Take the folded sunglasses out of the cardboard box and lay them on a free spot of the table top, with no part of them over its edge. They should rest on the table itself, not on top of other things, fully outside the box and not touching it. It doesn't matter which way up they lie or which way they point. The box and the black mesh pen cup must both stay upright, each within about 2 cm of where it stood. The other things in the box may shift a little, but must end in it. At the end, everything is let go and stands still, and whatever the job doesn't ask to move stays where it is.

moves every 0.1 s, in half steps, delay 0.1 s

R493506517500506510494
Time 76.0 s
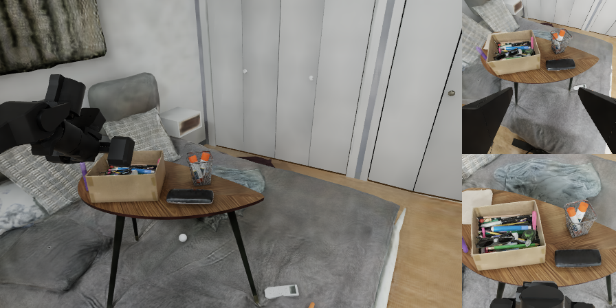C524 R426575411513565575599499484086

R488512535501514520495
R478520560502524536489
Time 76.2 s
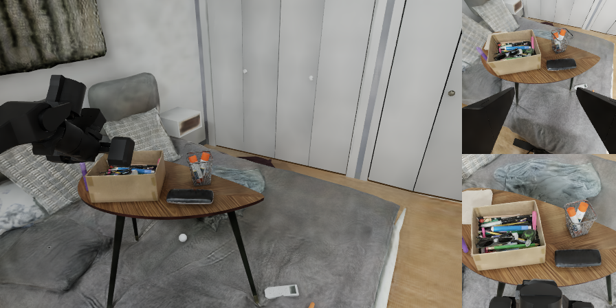C524 R424576414512565575598504480079

R471524577503532546491
R465532590501536552485
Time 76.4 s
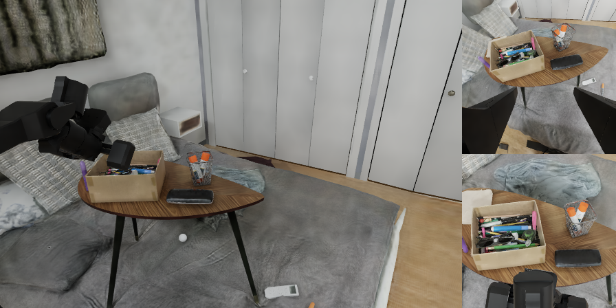C524 R420580424510567573591523467065

R464534594501540554493
R460544608500546560481
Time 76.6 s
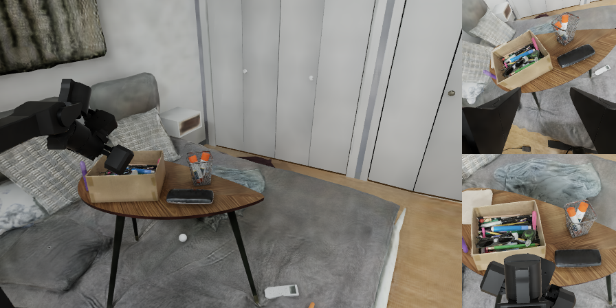C524 R418583431508569572583535457054

R456550618498550567491
R454556619496550565480
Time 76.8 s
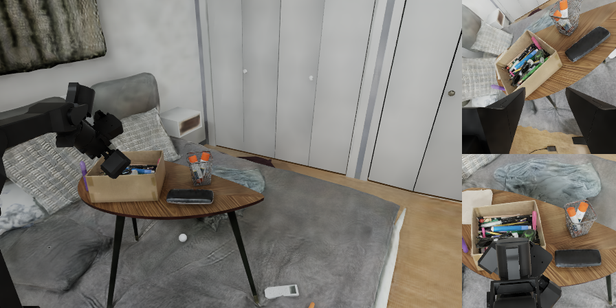C524 R413589443506571570565551443037

R457558616497550561495
R461554602497540547487
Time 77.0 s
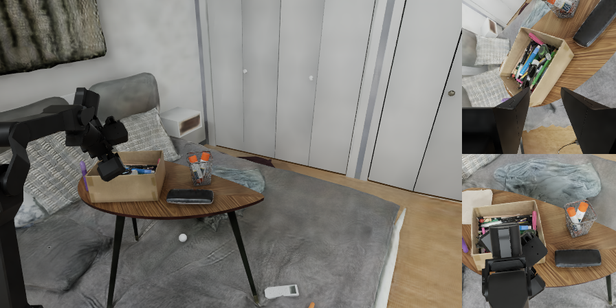C524 R409595455503573568541561433026

R466550588498530535500
R471550577497520525491
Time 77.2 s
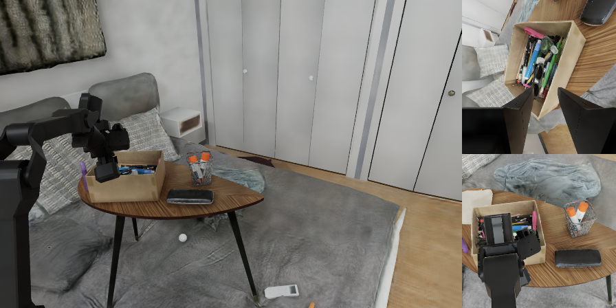C524 R405601464501574567526565428023

R476552571498518520500
R480542554499514516495
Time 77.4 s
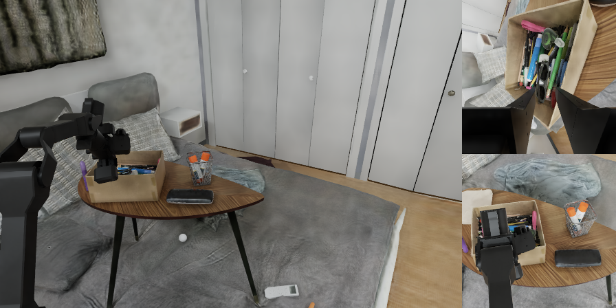C524 R403607471501575566516565426019

R486530539499510512500
R492514519501504506500
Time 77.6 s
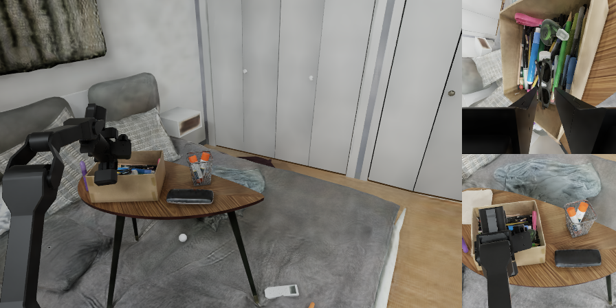C524 R401610475500575566511566425021

R497502505
hold
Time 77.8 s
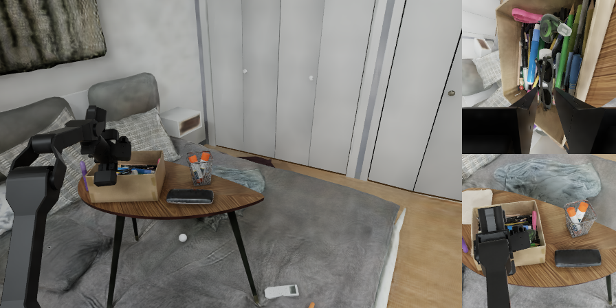C524 R401612475500575566510566425021

hold
hold
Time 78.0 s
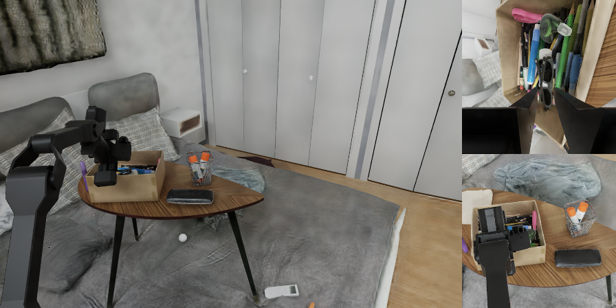C524 R401611475500575566510566425021

R499496502
hold
hold
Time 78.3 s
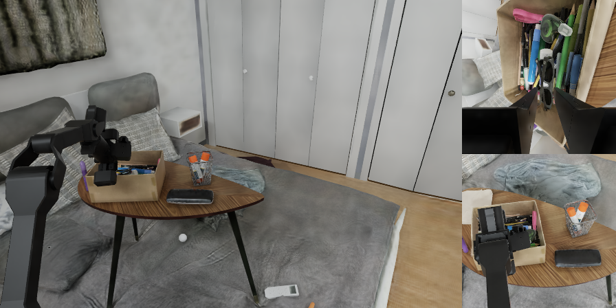C524 R400611476500575567510566426021

hold
hold
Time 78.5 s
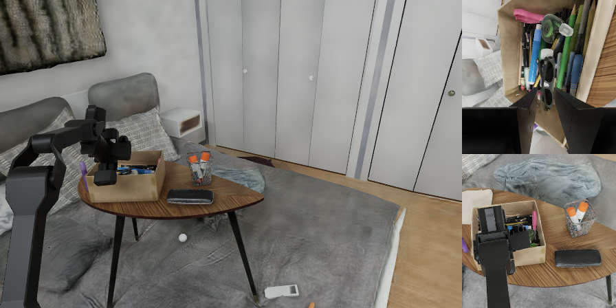C524 R400611476500575567510566426021

R502510511
R500520522500498500500
R502528528
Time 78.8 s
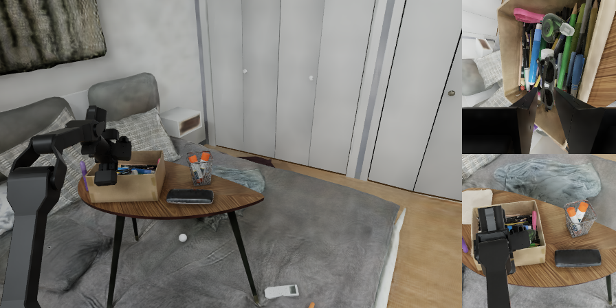C524 R401613477500575566510566426021

R500530532500496500500
R500528529
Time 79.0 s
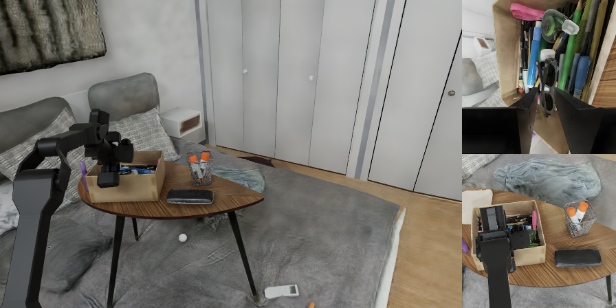C524 R401616480499575566511566426021

R499524523
R500518514
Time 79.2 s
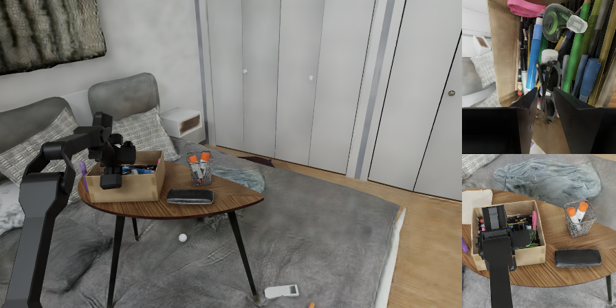C524 R401619483498575566511566426021

R499512512
R502508508
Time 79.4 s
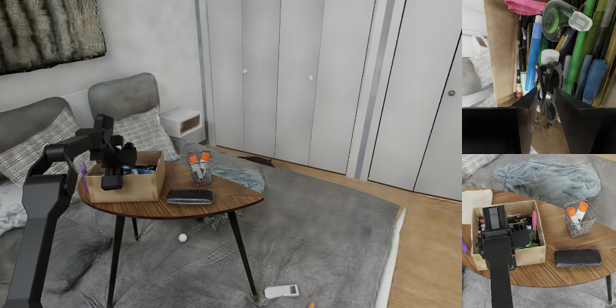C524 R401620484498575566511566426021

R500502507
R501504503
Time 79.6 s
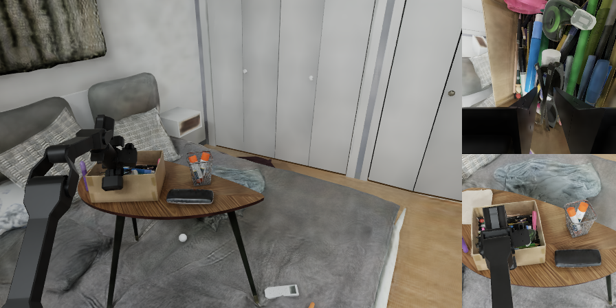C524 R401621485498575566511566426021

hold
hold
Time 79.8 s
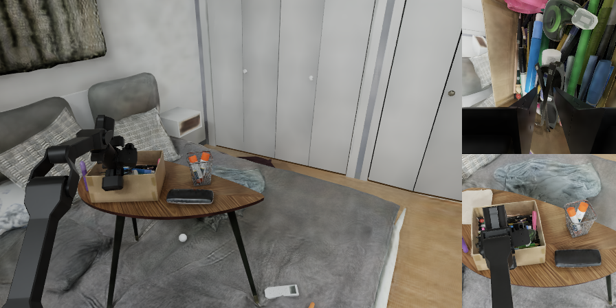C524 R401621485498575566511566426021

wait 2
R500498500500500500495
R500498500500500500495
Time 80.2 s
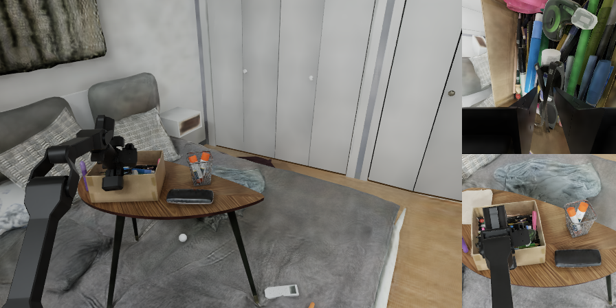C524 R401621485498575566511566426017

R500500500500500500492
R500502500500500500494
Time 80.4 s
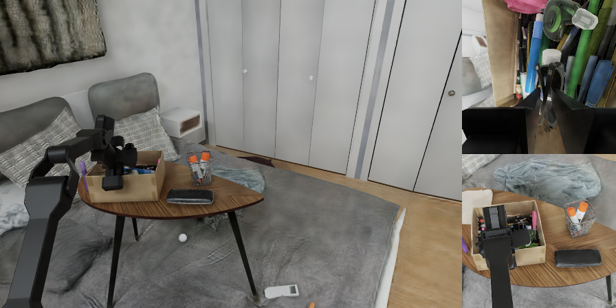C524 R401621485498575566512566426012

R500502500500500500495
R500500500500500500495
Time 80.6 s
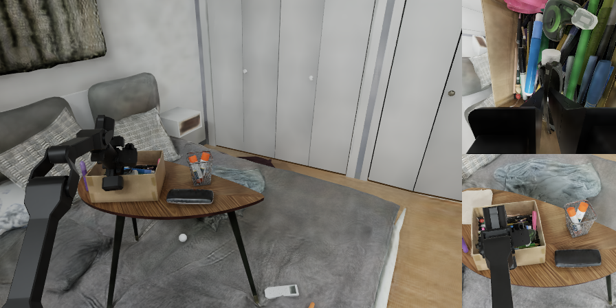C524 R401621485498575566511566426005

R500500500500500500495
hold
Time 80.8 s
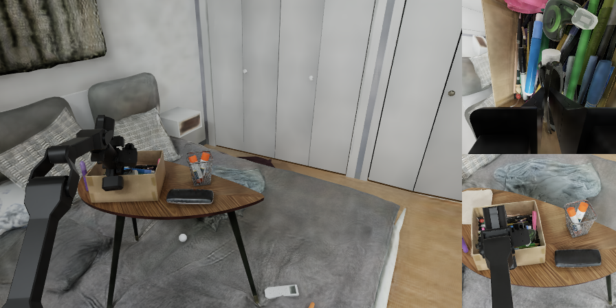C524 R401621485498575566511566426004

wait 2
R505490496500500500506
R511480495
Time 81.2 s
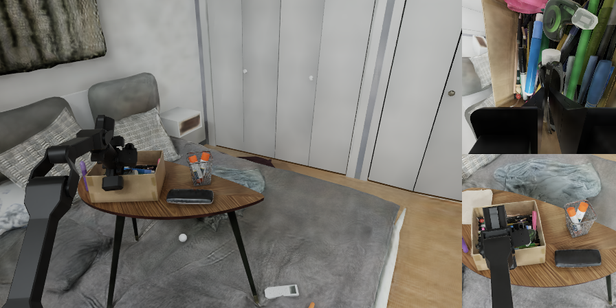C524 R401621485498575566512566426004

R517462490
R515446486504500501500
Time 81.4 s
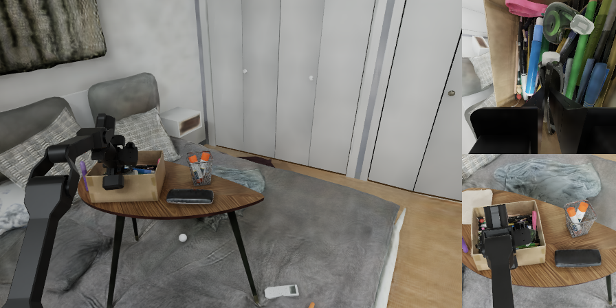C524 R402618484498575566511566425004

R514434476
R514426469
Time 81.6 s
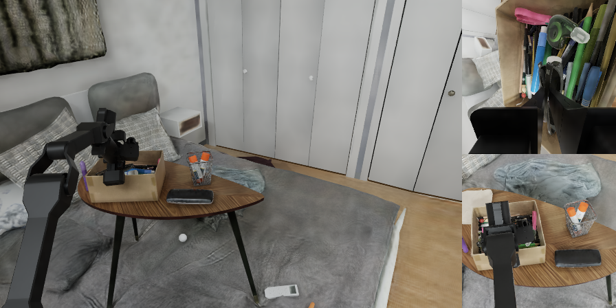C524 R404612482498574567511567427004

R514430461497500501500
R511436459
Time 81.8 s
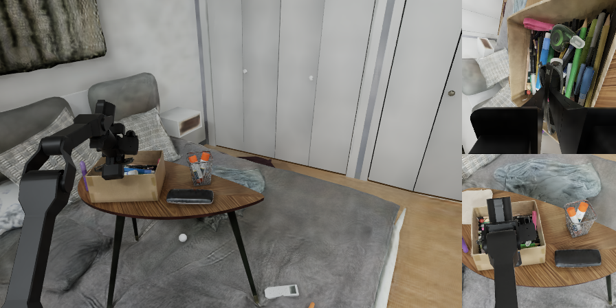C524 R405604478498575567511566426004

R507462476
R501488491
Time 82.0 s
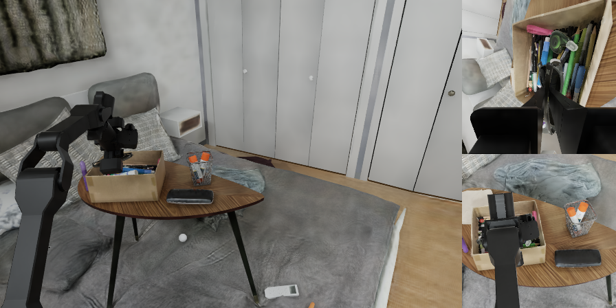C524 R407599475498575566511566426004

hold
hold
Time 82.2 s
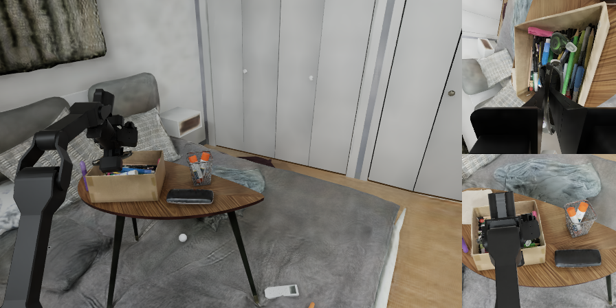C524 R407600475498575566511566425004

hold
hold
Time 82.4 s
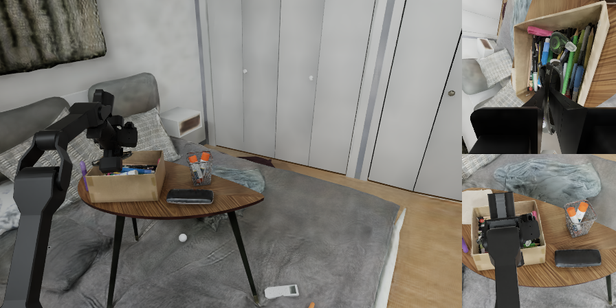C524 R407600474498575566511566425004

R525502481499502504500
R552506460498504511500
R584510439498508518500
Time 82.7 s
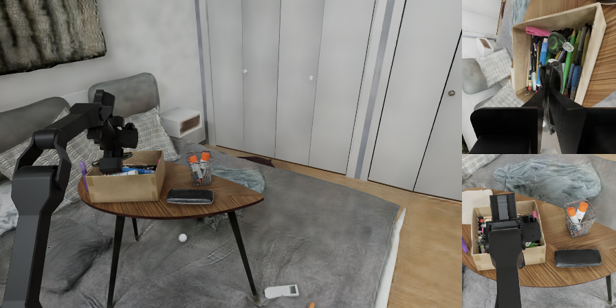C524 R411600471496576565508565425004

R600512425495512521500
R591530431494512523500
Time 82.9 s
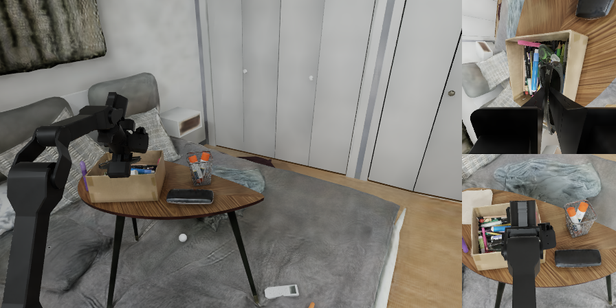C524 R423602462493576564498564424004

R574544442494510523500
R550570459495508518500
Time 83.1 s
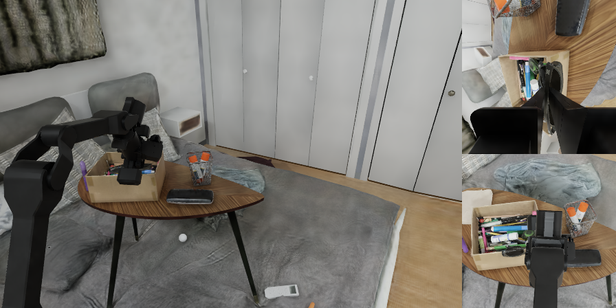C524 R429605458490577563492563423004

R540588470496508517500
R519602486496506512500
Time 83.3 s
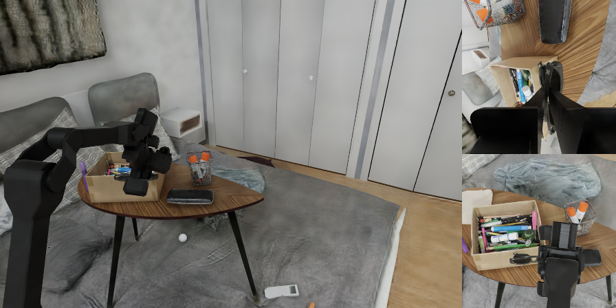C524 R433614454488577562486561422004

R504606498497504508500
R499596504
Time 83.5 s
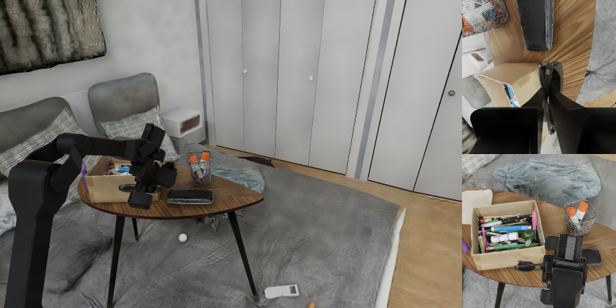C524 R434624454486577562483560422004

R499584504
R501556506
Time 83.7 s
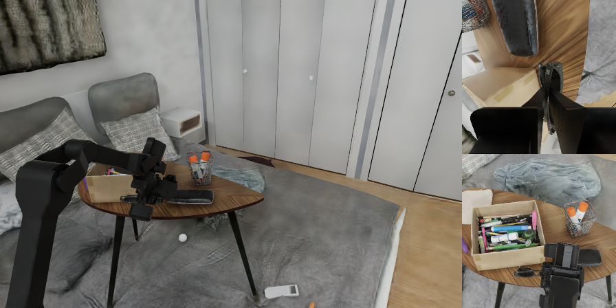C524 R433633454486577562483560422004

R499532504
R501516503
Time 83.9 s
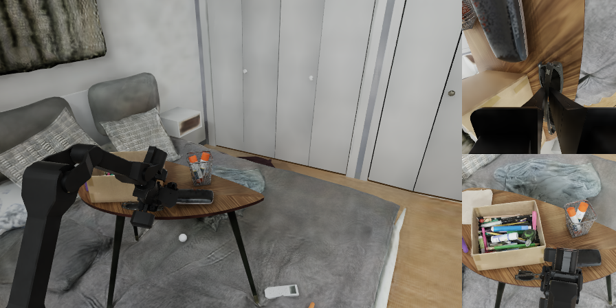C524 R434637454486577562483560422004

R502512501
R502508501
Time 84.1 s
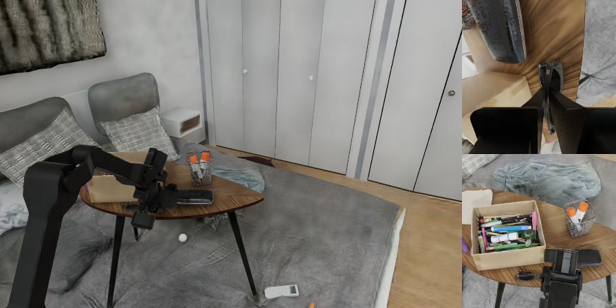C524 R434637455486577562483560422004

hold
R499504497
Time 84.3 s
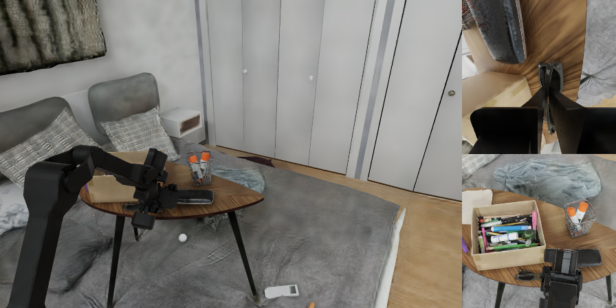C524 R434638455486577562483560422004

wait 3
R500502500499500502514
R500504500499500502511
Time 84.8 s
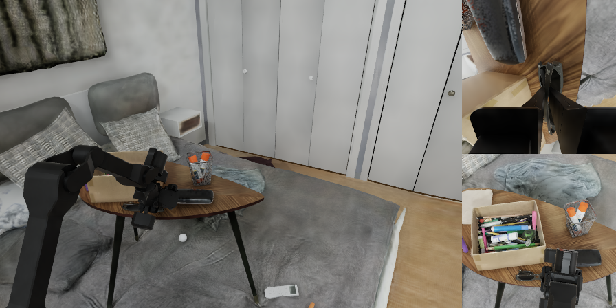C524 R434638455486577562483560422008

R500502500500500500506
hold
